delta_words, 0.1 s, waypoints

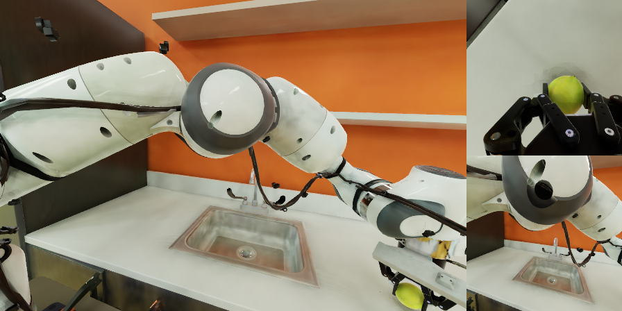R 463 395 371, 17 98 13, -58 -1 82, 48. Camera 423, 1 15 99, 100 -5 0

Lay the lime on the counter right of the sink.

R right 4 down 3 away 1 tipright 1 close 40
